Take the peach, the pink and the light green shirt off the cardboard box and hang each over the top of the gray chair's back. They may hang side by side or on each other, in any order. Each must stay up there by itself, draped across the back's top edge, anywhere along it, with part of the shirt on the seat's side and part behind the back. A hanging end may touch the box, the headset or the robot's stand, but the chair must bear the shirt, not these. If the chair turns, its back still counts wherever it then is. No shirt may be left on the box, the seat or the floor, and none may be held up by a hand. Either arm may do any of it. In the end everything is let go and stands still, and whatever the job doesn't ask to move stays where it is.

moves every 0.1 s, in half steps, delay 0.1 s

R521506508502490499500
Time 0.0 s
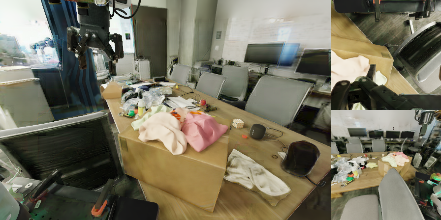C526 R449520354486599497403487518090e413450245

R543510515502482499500
R584520532505464497500
R620526544507452496500
R642530555508442494500
R651530562506438493500
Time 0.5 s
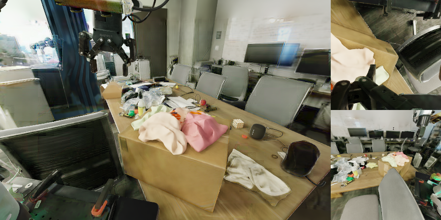C526 R460523357487599499401487501090e416448250

R652530564504436493500
R654528565502436492500
R656528565503436490500
R658528566503436490500
R660528567503434490500
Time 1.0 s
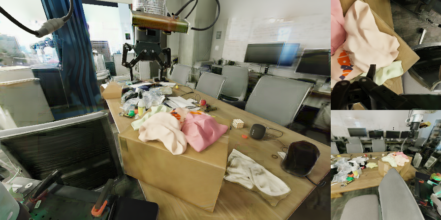C526 R486530366490600500408491462090e426443267

R657528568503434490500
R657526570503436490500
R656528572502436492500
R650526570502438492500
R646526569500440492500
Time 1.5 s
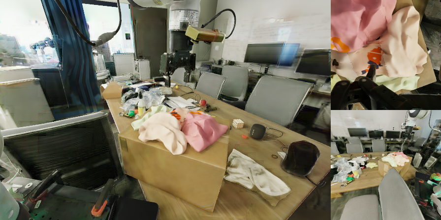C526 R512536375495600500430496429090e433444290

R632524560500448492500
R618522552500456492500
R594516541500466494500
R573508534501472496500
R548500527501482498500
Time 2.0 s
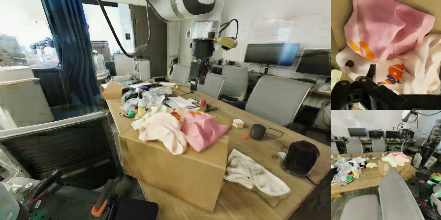C526 R531541383499600499453499412090e438450311

R528494519502490501500
R512492514502494501500
R505490510
R503490509
R502492507
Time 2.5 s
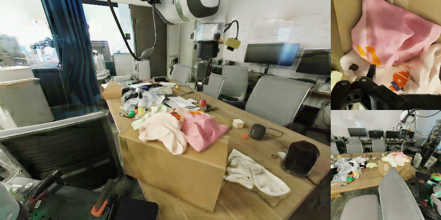C526 R536542385501600499458499409090e440452315

R500494506
R501498504
hold
hold
hold
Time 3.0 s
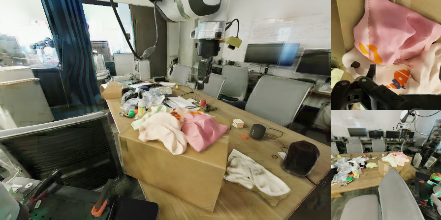C526 R536541386500600500459500409090e441452315

hold
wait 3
R501524498
R501550496
R504590495500502500500
R506624495
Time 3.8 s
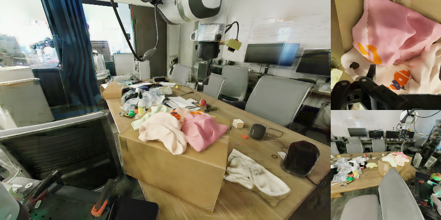C526 R536544386499600499459499409090e442454317

R508646494501504498500
R508654494
R509650492501504496500
R508646494
R506620493
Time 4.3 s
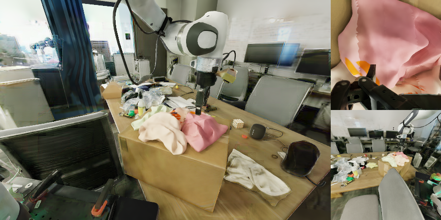C526 R537570385498600498456497410090e445459324

R504596495
R503568497
R502548499
R502526499506500495460
R501512498506500495460
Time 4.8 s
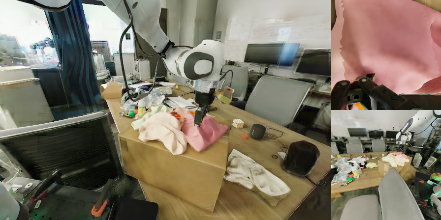C526 R538587385498600498456497410089e449465330

R499508496503500497460
R499506496503500497460
R499506496503500497460
R499504498503500497460
R496506493501500498460
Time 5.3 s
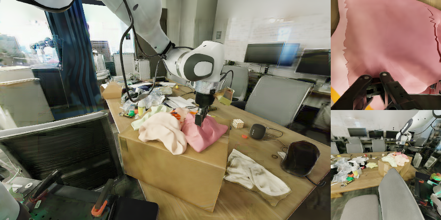C526 R538587386498600499456499410048e449466330

R496504493501500498460
R496504493501500498460
R496504493
R496504493
R496504493
